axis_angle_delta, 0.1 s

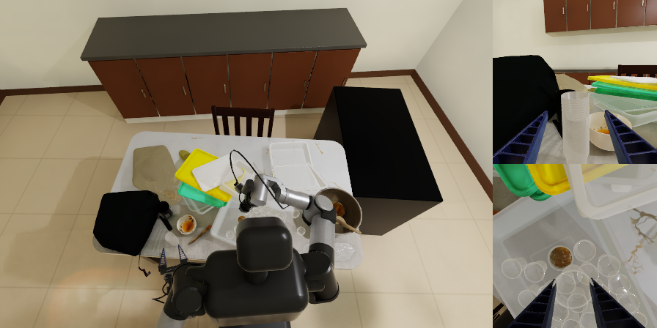R 365 -4 147, 14 24 -96, 63 -77 -10, 41. L 193 374 128, 95 17 26, 18 -98 0, 70. Camera -88 31 1330, 52 -4 -85, -7 -100 0

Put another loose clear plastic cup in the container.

right position: 1.4 4.4 0.3; rotation: -0.87 -0.46 0.18 3.2; gripper: 3.8
left position: 0.0 0.0 0.0; gripper: 7.0
